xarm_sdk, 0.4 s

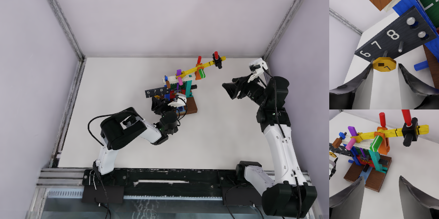R 321 -224 322, 81 57 -14, 56 -82 -10, 50. L 349 75 145, 97 23 1, 18 -72 -67, 33. Camera -185 27 990, 49 1 -87, 1 -100 -1
right.set_servo_cartesian([320.9, -223.8, 322.2, -142.6, -80.1, -2.9])
right.set_gripper_position(484)
left.set_servo_cartesian([349.3, 75.4, 145.0, -89.4, -48.0, -76.9])
left.set_gripper_position(326)

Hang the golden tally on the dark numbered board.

right.set_servo_cartesian([320.9, -223.8, 322.5, -142.4, -80.0, -3.1])
left.set_servo_cartesian([354.1, 75.8, 143.3, -89.8, -46.8, -77.6])
left.set_gripper_position(0)
